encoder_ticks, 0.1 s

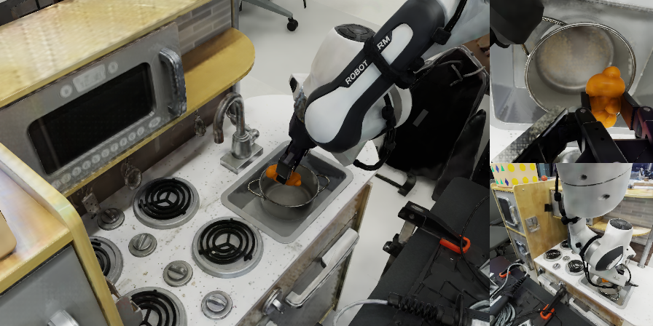R joints -36 62 17 -102 -17 170 -23, 626 -160 108, 22 13 -97, -19 98 8, 36. Camera 241 400 804, 47 -53 -70, -75 -67 0
1639,2751,2245,889,1855,3988,1790,36

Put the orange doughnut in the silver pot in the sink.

1644,2768,2239,903,1855,3994,1792,0
